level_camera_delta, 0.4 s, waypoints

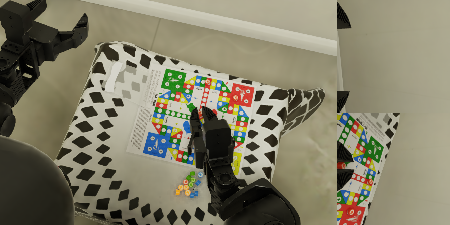R 75 925 354, -16 46 87, 98 0 18, 11. L -219 784 554, 37 27 89, 92 0 -39, 94. Camera 967, 0 93 36, 100 0 0

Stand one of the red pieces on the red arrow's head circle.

R504510507510506501493
